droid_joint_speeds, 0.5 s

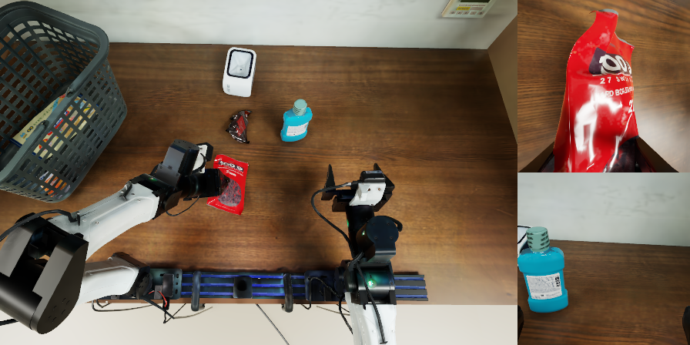R joints 1 0 2 -7 0 0, 243 -243 182, 100 1 -9, 2 -100 4, 96. L joints -26 79 30 -7 16 -32, 252 69 55, 35 -49 -80, -6 -86 51, 41. Camera -29 -26 843, 37 -1 -93, 1 -100 1

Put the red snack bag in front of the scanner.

[0.00, 0.00, 0.00, 0.00, 0.00, 0.00, 0.00, 0.00, 0.00, 0.00, -0.01, 0.00, 0.00, 0.17]
